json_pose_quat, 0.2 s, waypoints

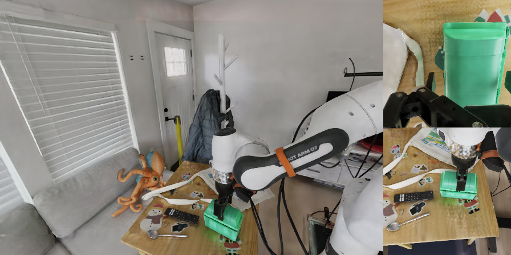R 414 141 82, -1 0 -100, 3 100 0, 87. Camera 262 590 615, 50 -79 -35, -86 -51 -6
{"arm": {"position": [0.414, 0.141, 0.082], "rotation": [0.003, -0.016, -1.000, 0.002], "gripper": 0.087}}

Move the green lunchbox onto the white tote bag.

{"arm": {"position": [0.419, 0.145, 0.046], "rotation": [-0.003, -0.023, -1.000, -0.002], "gripper": 0.088}}
